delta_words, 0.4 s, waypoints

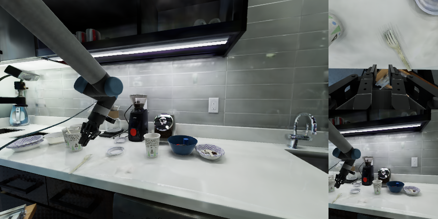R -402 213 547, -41 87 -27, 84 24 -49, 23. Camera 310, 0 10 100, 100 0 0

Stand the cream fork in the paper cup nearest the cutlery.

R right 14 down 23 near 85 tipaway 21 ccw 27 tipright 19
